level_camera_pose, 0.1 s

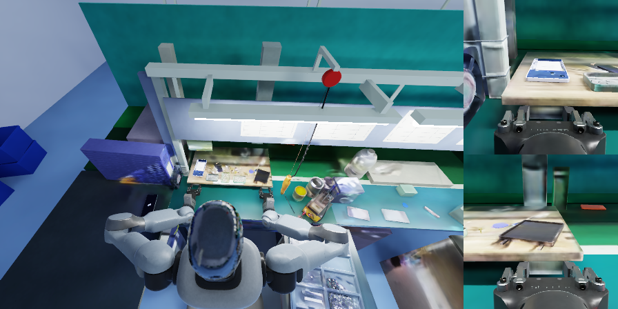R 249 1156 701, 5 33 94, 100 0 -5, 50. L -251 1157 727, 5 32 94, 100 0 -5, 50. Camera 1193, 1 75 66, 100 -1 0
R562789425505533594600500495050 L437789432505532594600500495050

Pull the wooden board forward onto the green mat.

R562791418505535594600500495009 L437791424505534594600500495008
